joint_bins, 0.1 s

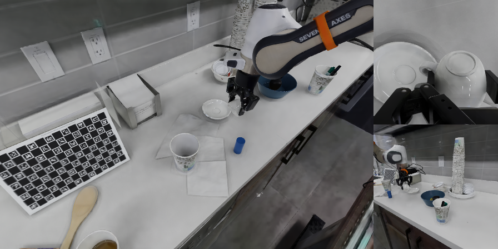R joints 7 16 2 -120 5 138 -73, 582 107 75, 3 8 -100, -98 19 -1, 61. Camera 273 600 581, 52 -43 -74, -63 -78 1

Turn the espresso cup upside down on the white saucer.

135 134 125 138 114 118 136 60
